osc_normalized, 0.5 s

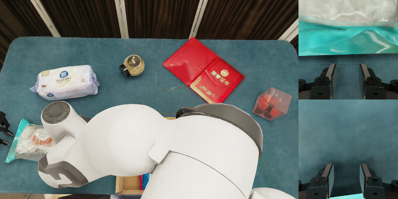R 247 279 32, -17 15 -97, -98 10 18, 30. L 275 555 31, -18 -12 -98, -98 10 17, 26. Camera 160 -12 849, 35 1 -94, 5 -100 0

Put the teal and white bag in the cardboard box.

[0.010, 0.092, 0.000, 0.000, 0.000, 0.000, 0.29, -0.010, -0.094, -0.002, 0.000, 0.000, 0.000, 0.39]
